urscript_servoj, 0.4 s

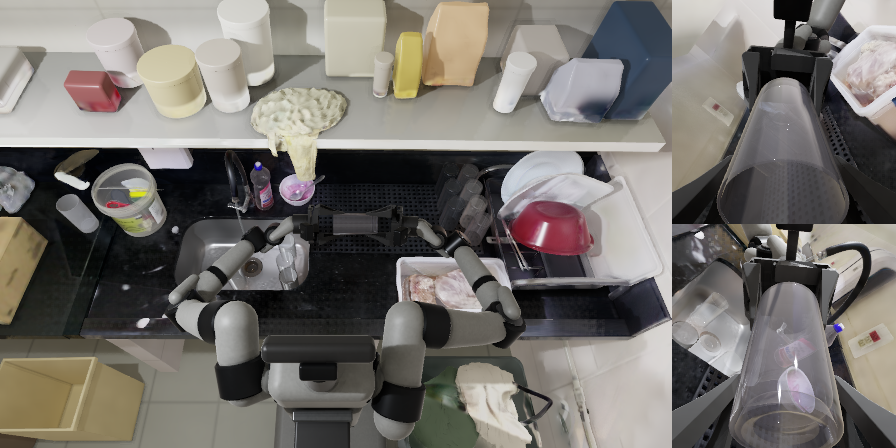R joints -27 61 -36 -94 19 -59 -42, 443 -119 231, 13 99 -11, 65 0 76, 58. L joints -30 38 -43 -93 13 -47 -40, 444 -35 229, 1 -100 0, -71 -1 -70, 61. Camera -172 -30 1235, 52 1 -85, 1 -100 0
servoj([-0.4707, 1.0649, -0.6208, -1.6320, 0.3342, -1.0283, -0.7304]) # right
rq_move(90) # right
servoj([-0.5191, 0.6715, -0.7479, -1.6157, 0.2201, -0.8132, -0.6946]) # left
rq_move(82) # left

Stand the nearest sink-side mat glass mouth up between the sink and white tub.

servoj([-0.4707, 1.0657, -0.6208, -1.6320, 0.3347, -1.0290, -0.7304]) # right
rq_move(188) # right
servoj([-0.5191, 0.6716, -0.7481, -1.6169, 0.2193, -0.8120, -0.6937]) # left
rq_move(196) # left
